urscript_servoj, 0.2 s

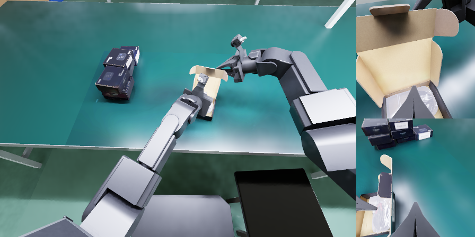R joints -41 19 17 -53 -26 64 33, 678 -124 137, 35 78 -52, 91 -41 0, 0. L joints 14 5 -28 80 3 -5 -29, 601 -71 81, 75 -51 -43, -55 -83 1, 0. Torso joints 13. Base. Camera 219 29 561, 50 0 -87, 0 -100 0
servoj([-0.7077, 0.3262, 0.2940, -0.9245, -0.4571, 1.1228, 0.5718]) # right
rq_move(255) # right
servoj([0.2387, 0.0833, -0.4862, 1.3899, 0.0589, -0.0926, -0.5137]) # left
rq_move(255) # left
set_torso([0.013])
set_base([0.000, 0.000, 0.0000])

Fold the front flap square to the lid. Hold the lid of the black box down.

servoj([-0.7077, 0.3258, 0.2922, -0.9317, -0.4575, 1.1163, 0.5743]) # right
servoj([0.2417, 0.0796, -0.4875, 1.3866, 0.0589, -0.0879, -0.5010]) # left
set_base([0.000, 0.000, -0.0003])
